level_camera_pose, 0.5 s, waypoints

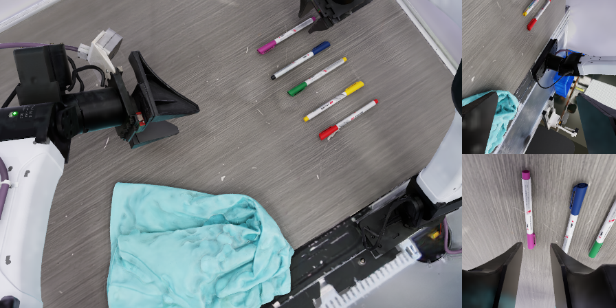R 152 680 394, -6 99 15, 54 16 -83, 32. L -84 590 176, 81 47 34, 45 -88 15, 87. Camera 759, 0 98 19, 100 0 0
R538670349494599515554516417032 L479648294581547534545412515087

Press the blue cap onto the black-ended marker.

R534664352493597522553522418088 L479648294581547534545412515088
